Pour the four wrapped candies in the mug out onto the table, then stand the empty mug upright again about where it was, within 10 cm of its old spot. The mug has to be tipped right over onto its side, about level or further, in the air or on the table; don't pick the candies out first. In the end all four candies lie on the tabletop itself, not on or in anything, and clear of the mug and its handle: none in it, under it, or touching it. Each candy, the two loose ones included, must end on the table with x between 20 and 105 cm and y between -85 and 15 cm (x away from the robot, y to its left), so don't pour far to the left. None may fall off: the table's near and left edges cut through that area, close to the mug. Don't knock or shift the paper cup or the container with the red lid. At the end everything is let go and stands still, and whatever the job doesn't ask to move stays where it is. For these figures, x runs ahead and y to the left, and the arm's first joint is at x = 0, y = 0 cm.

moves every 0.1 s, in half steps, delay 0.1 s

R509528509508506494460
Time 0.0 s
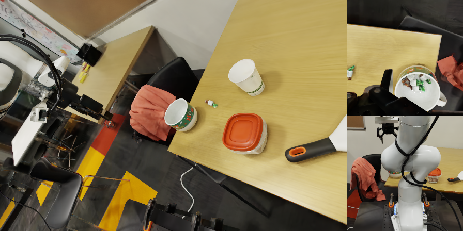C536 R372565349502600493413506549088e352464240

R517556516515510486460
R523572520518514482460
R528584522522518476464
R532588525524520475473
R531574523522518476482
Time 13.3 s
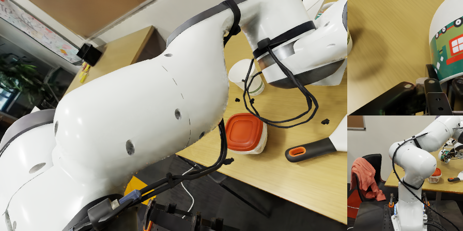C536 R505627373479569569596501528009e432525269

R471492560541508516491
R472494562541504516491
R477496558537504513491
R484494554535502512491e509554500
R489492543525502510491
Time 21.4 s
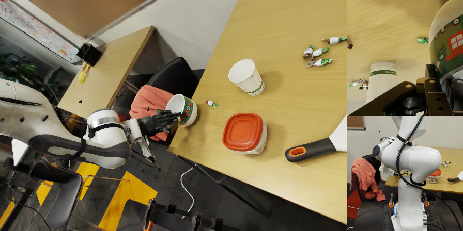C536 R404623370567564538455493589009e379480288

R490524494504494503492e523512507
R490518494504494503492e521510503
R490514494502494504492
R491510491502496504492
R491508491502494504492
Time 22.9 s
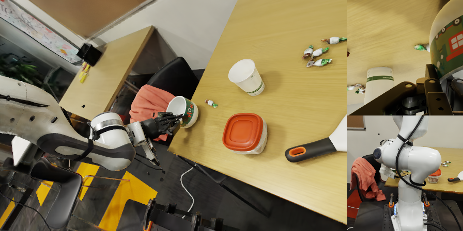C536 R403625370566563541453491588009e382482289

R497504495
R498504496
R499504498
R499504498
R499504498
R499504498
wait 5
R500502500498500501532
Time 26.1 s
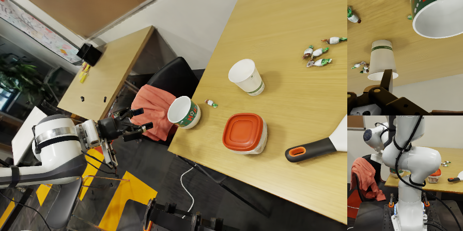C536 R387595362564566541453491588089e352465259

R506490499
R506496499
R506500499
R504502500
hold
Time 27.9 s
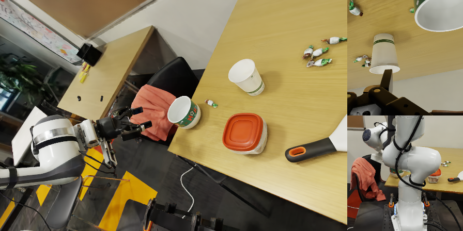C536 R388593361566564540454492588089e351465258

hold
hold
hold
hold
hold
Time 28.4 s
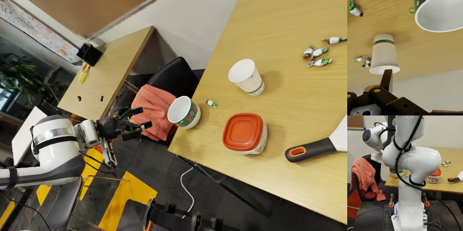C536 R388594361566564540454492588089e351465258

done
